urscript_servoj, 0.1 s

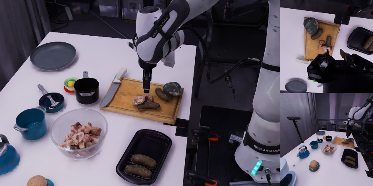R joints -24 10 -5 -141 2 151 -38, 422 -237 160, 0 -1 -100, -12 99 -1, 51. Camera 260 712 970, 15 -74 -66, -98 -20 0
servoj([-0.4250, 0.1696, -0.0818, -2.4572, 0.0390, 2.6420, -0.6584])
rq_move(107)

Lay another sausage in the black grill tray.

servoj([-0.4599, 0.2485, -0.0782, -2.4698, 0.0575, 2.7315, -0.7474])
